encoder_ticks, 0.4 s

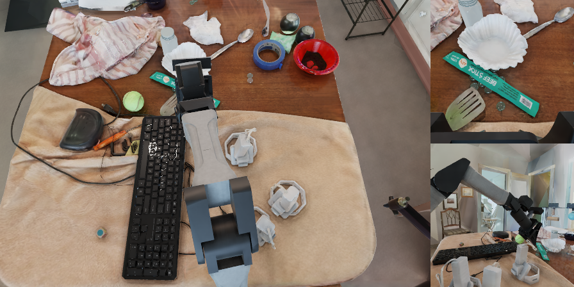R joints -9 131 106 -20 4 5, 576 -98 80, 69 -18 -70, -26 -97 -1, 44. Camera 155 -3 767, 38 -14 -91, -35 -94 0
1948,3539,3257,1824,2095,2103,44

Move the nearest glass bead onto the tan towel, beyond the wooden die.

1951,3546,3259,1820,2100,2102,44
